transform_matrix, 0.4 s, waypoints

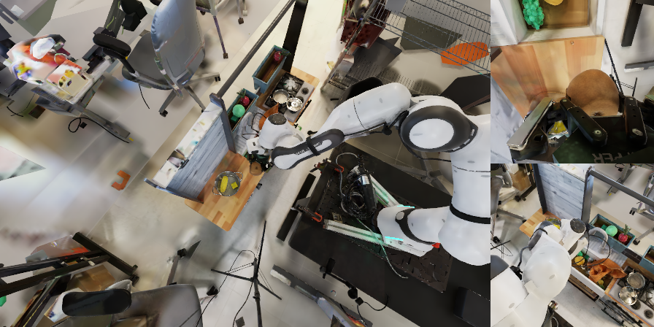R 636 88 208, -2 38 -93, -100 5 4, 63. Camera 558 315 1152, 14 -22 -96, -85 -53 0
matrix: -0.061 -0.998 -0.019 0.636 -0.924 0.050 0.378 0.088 -0.376 0.040 -0.926 0.208; gripper: 0.063

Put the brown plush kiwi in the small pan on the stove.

matrix: -0.477 -0.866 0.153 0.663 -0.795 0.499 0.345 -0.023 -0.375 0.043 -0.926 0.227; gripper: 0.023
